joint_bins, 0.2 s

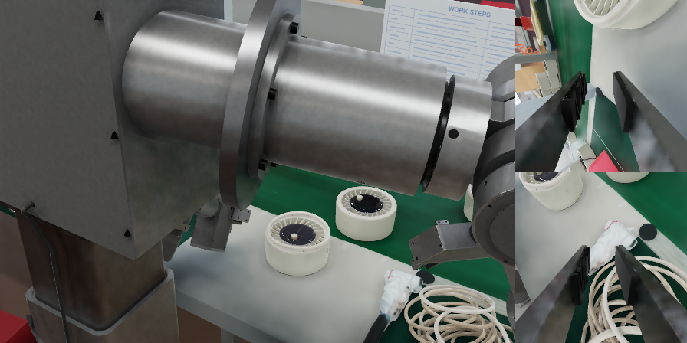R joints 104 -62 -84 -93 50 88 -34, 505 -307 133, 25 56 -79, 78 -60 -18, 24. L joints 60 95 -4 -71 18 102 -13, 472 93 116, 76 15 -63, -62 -10 -78, 25. Torso joints 137. Base. Camera -445 -533 887, 73 46 -51, 53 -85 0

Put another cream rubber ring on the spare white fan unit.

126 130 129 130 131 128 125 62 128 128 128 128 128 128 128 64 128 128 128 128
